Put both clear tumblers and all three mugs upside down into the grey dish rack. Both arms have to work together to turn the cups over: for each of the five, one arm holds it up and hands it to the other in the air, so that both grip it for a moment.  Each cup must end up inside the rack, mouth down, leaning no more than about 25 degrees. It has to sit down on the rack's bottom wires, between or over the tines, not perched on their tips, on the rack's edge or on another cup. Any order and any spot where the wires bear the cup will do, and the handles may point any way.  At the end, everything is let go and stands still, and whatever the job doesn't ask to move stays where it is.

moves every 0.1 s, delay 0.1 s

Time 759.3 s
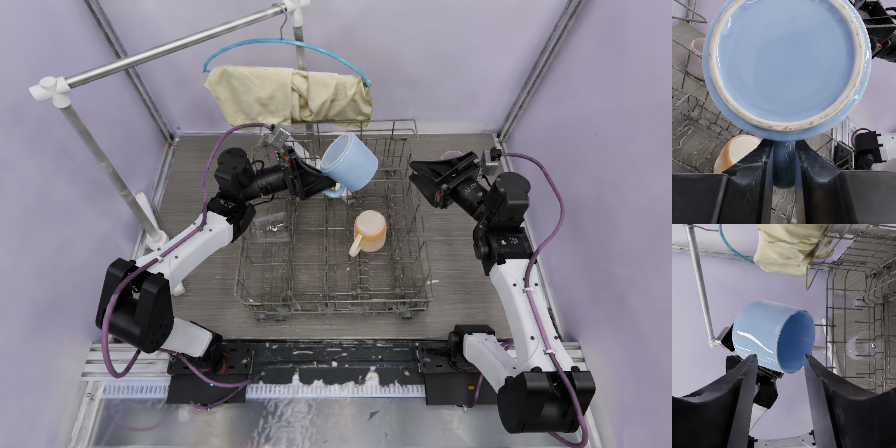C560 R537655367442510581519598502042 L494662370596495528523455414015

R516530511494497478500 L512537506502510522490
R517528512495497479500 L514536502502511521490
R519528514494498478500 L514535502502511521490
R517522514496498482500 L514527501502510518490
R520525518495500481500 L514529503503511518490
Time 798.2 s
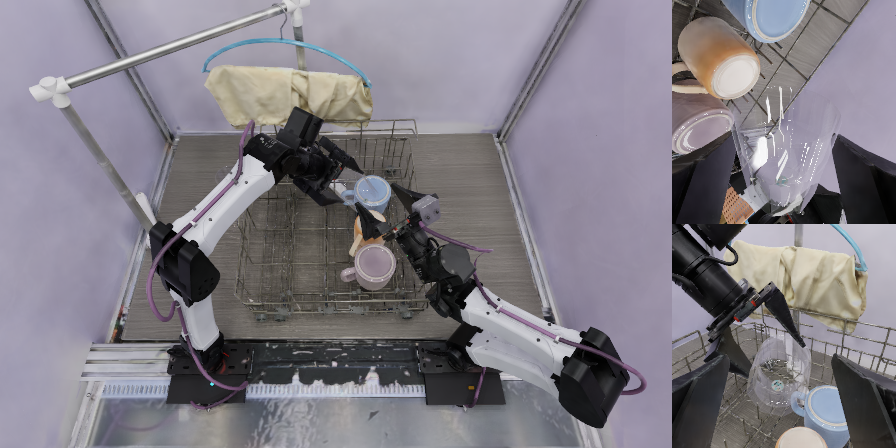C560 R518662358451466580585500552088 L505675376557574536552434554078

L502470505507492493490
L500471504508495495490
L498472503509496496490
L498472503509497496490
L498472503509497496490
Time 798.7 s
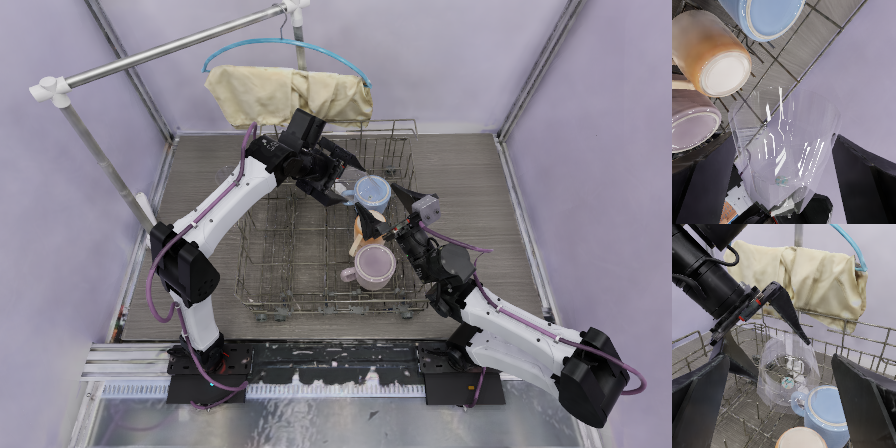C560 R518662358451466580585500552088 L506675376557573538545433559078

L499474502508498496490
L500482502506498497490
L501493502503499499490
L501502502
L501506502
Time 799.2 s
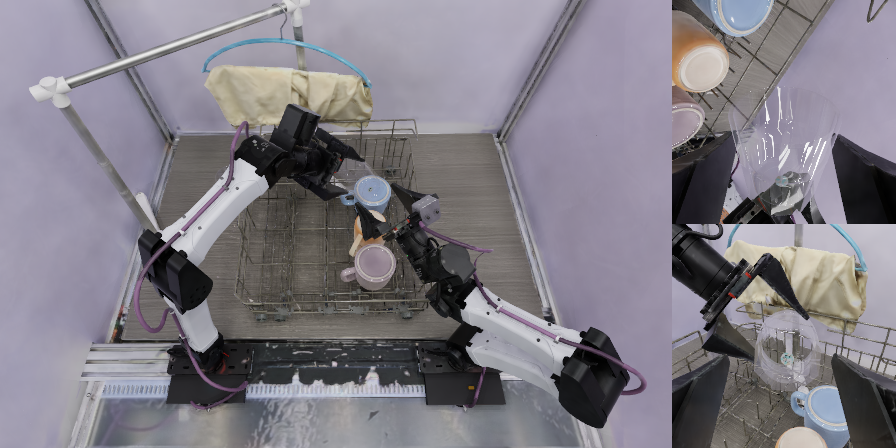C560 R518662358451466580585500552088 L506667376559567546541427554078

L501506501
L501505501
L501505501
L501505501
L501505501
L501505501
L501505501
L501504501
L500503500
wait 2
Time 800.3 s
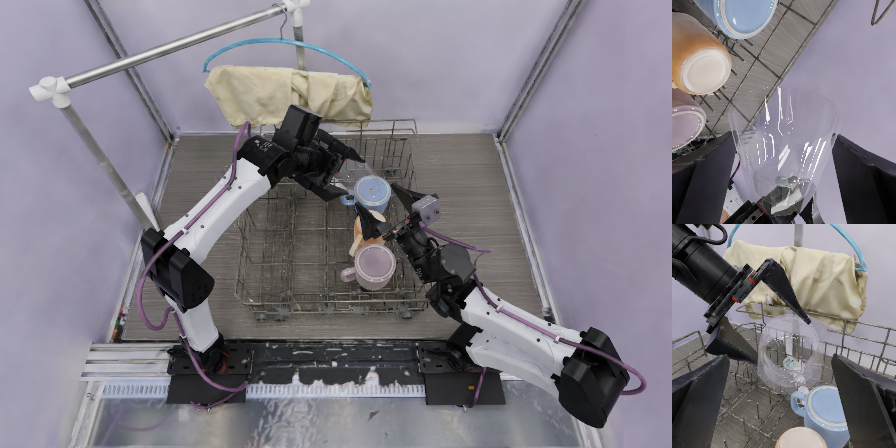C560 R518662358451466580585500552088 L506668377558568545542428555078

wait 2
R500501502500501501500
R501502503499501503500
R501504505498502504500
R501506507497502506500
R501508508496503507500
R501509508495503508500
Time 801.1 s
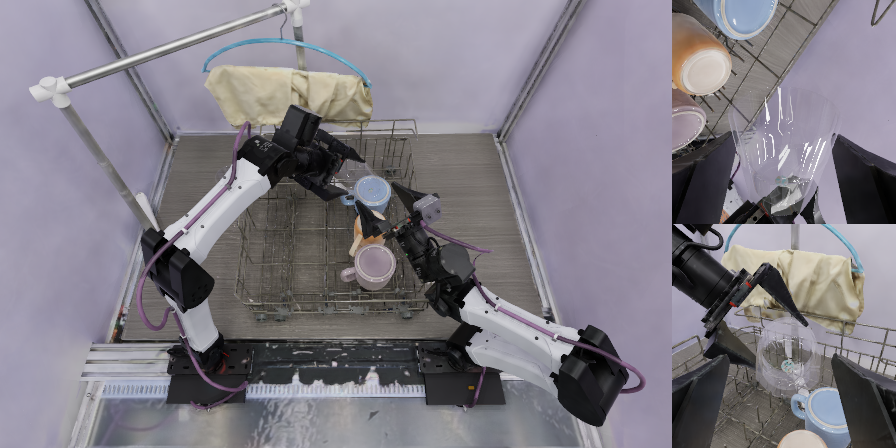C560 R519661358453465581586503551088 L506668377558568545542428555078

R501510510495503509500
R501513511494503510500
R497514515495503508500
R495511518497502507500
R493509519499502505500
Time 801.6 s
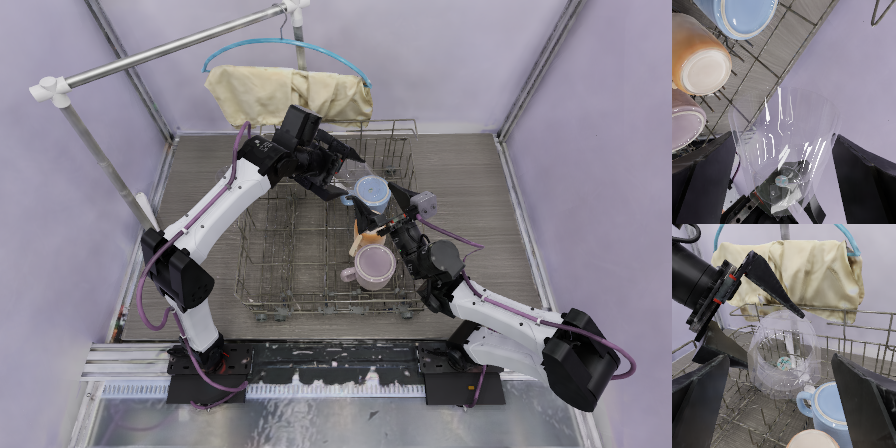C560 R517666363458467585587512548088 L506668377558568545542428555078

R493504518500501504500
R498495512502501505500
R499488512503501506500
R499485511504501506500
R498487512503501505500
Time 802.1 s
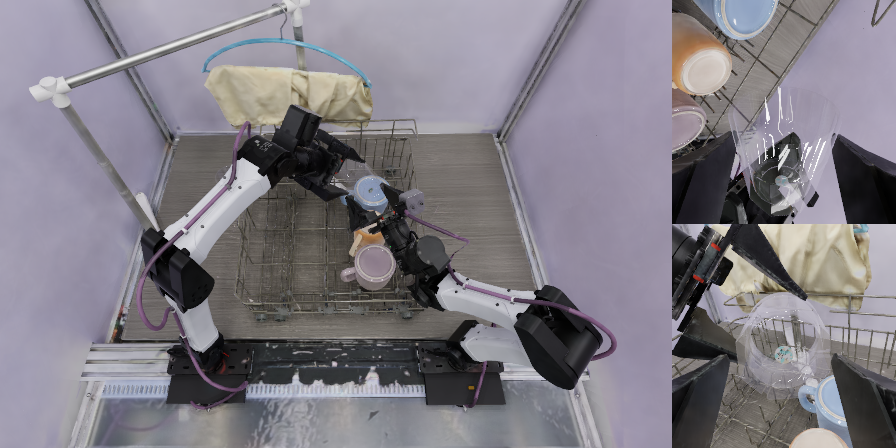C560 R514672367459470586587514547088 L506668377558568545542428555078

R498490511502501504500
R498491511502500504500
R498490510502500504500
R498492510502500504500
R496492510502500504500
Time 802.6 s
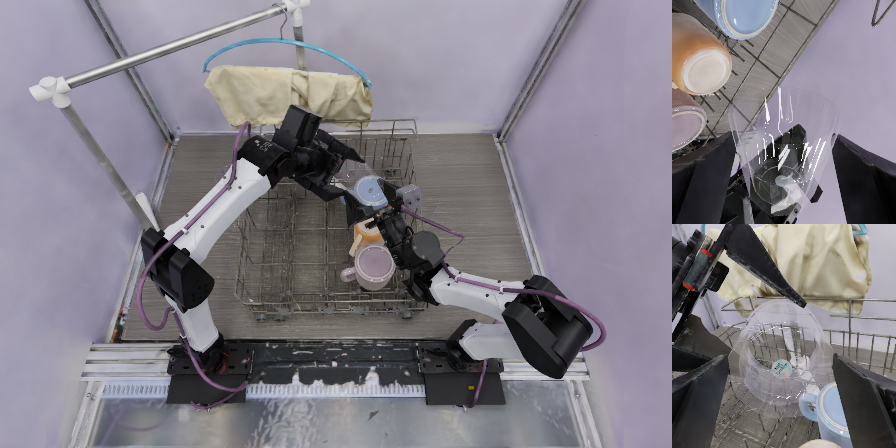C560 R512672370460469586588515546088 L506668377558568545542428555078

R497490508503499504500
R499490506503500503500
R500489504503499503500
R500489503502499503500
R500490503502499502500
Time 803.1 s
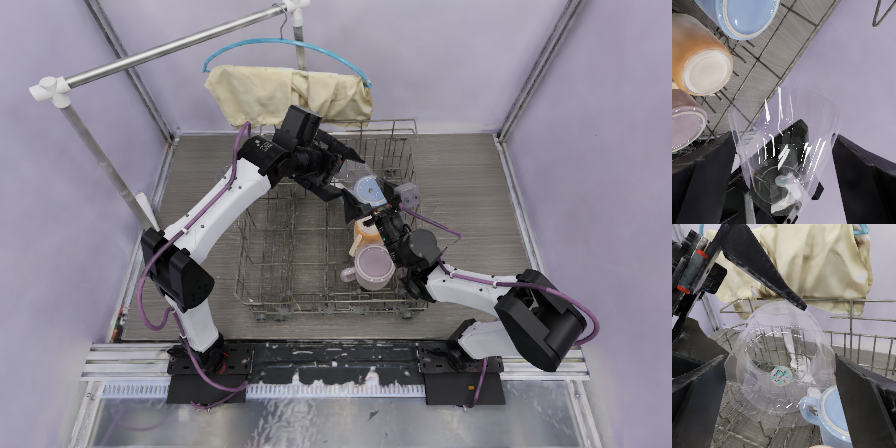C560 R512672372461468586588515545088 L506669377558568545542428555078

R500491503502499502500
R500492503502499502467
R499496501501499501467
R498499500500499501476
R499500500500500500485
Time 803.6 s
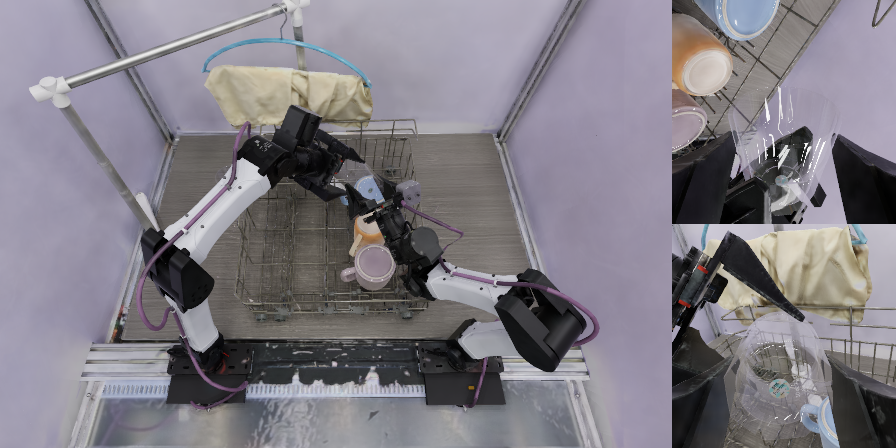C560 R512670372461466586587516546071 L506668377558568545542428555078

R499500500500500500485
R499500500500500500485
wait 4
L501499500500501499514
L501499500500501500511
L501499500500501500510
hold
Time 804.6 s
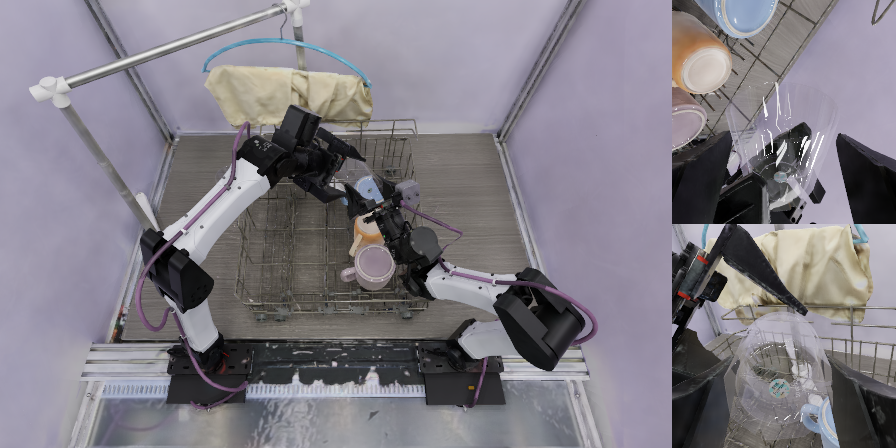C560 R512670373461466586587516546071 L506668376558568545542428555087

R501497500
R501497500 L500501502
R501497499 L500501502
R501498499 L500501502
R502498500 L500501502
R502498500 L494494497
R502498500 L488487493
R501498499 L477478488
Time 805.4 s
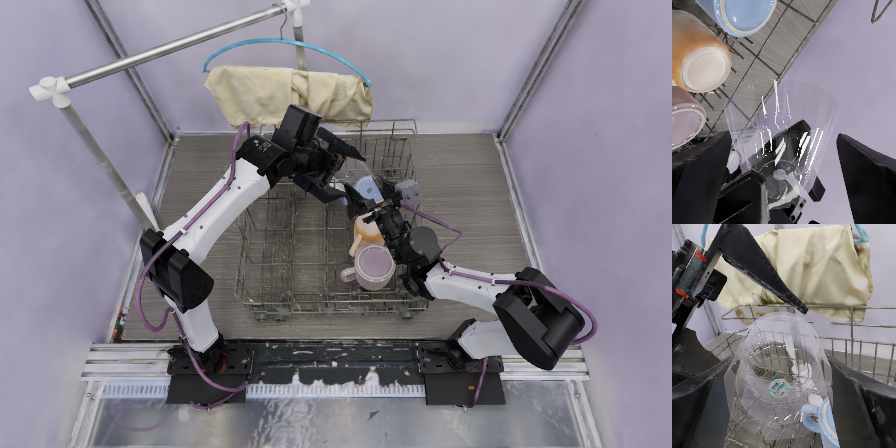C560 R511670373461467586587516546071 L506668376558568545542428555088

R501498499 L467470484501499501500
R501498499 L467470485
R496499501499500499490 L460476494503498504500
R491500502498499497490 L456488502504498507500
R486501503497499495490 L451498508503498510500
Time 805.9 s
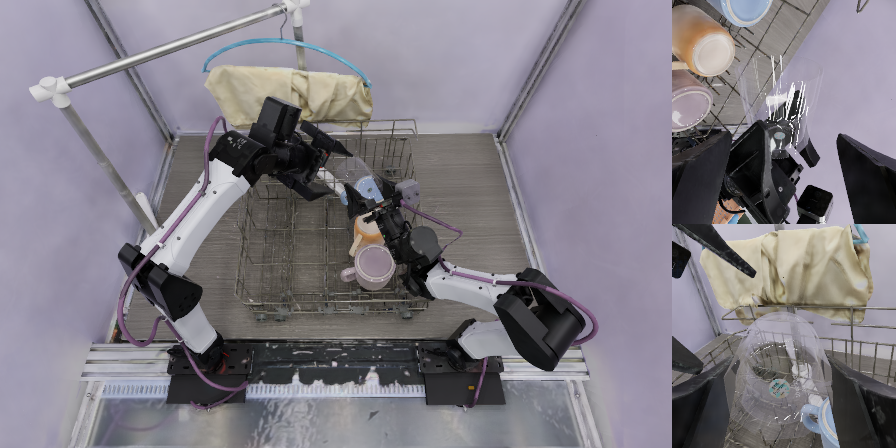C560 R511670373461467586587516546071 L497658372558567547542426553088

R488503502497499495490 L461504506502498509500
R483507502495499493490 L461504507503499510500
R480511504494499490490 L460502509505499511500
R474511506493499488490 L453502513506498512500
R478512506494499489490 L458501512505497510500
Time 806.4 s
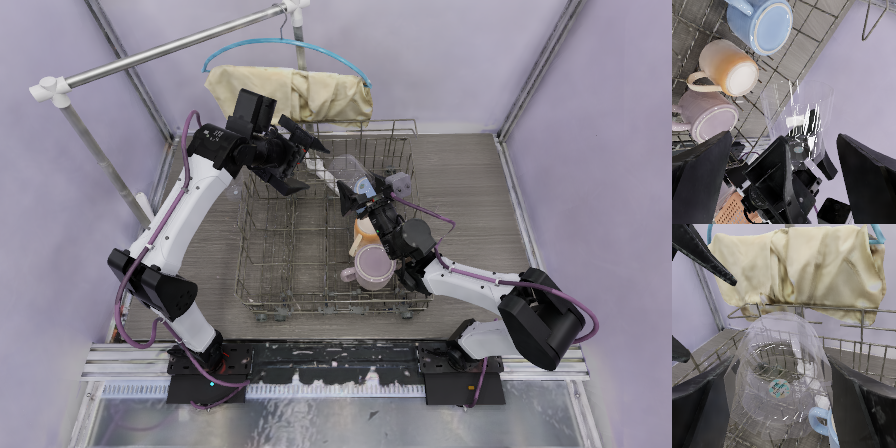C560 R506667373458471586587514548071 L484658376550570550549429551088

R475518508492499486490 L457503512504497512460
R472522508490499484490 L458505512504498513460
R465520509489499482490 L453507516504497515465
R471519507491499485490 L459510515503497513492
R473522506490498484490 L458515516501496514495
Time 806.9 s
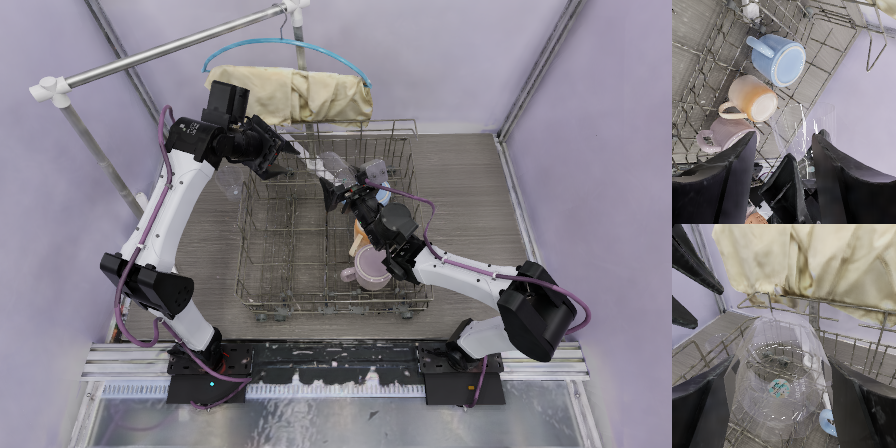C560 R496666375453482586587508549071 L469658381540572556555432548045

R475526507490498483490 L459519517500497516500
R470525508489497482490 L455522520499496518500
R475522505491497485490 L461522519498496515500
R476525503491496485490 L460527520496495516500
R477527502490495484490 L459531519496495516500
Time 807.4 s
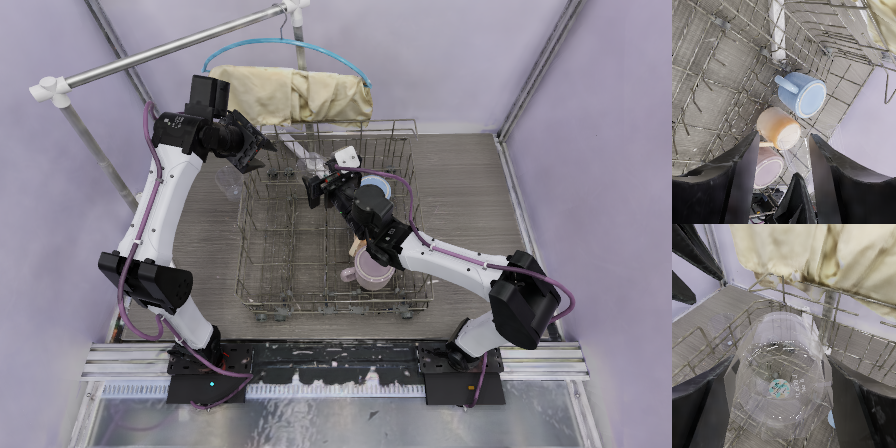C560 R488668377448497586586501552071 L457661386527575560563439547043

R473526503490493484490 L455532522496495518500
R477523501491493486490 L461528519496495515500
R478525499491491486490 L461532519496496515500
R479527497491490486490 L461535519496496515500
R476526498490488486490 L457537520496496516500
